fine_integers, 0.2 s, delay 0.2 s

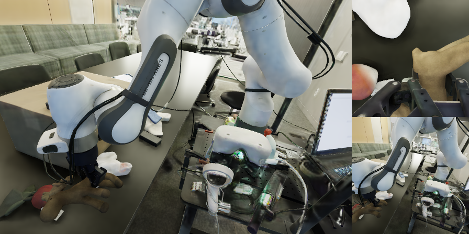R 474 390 145, -1 -3 -100, -99 16 1, 39. Camera 175 671 644, 17 -84 -52, -95 -29 14
47419,38951,14516,20241,-23669,204,3924

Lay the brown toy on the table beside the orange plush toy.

46997,42438,8145,21572,-22871,-49,29
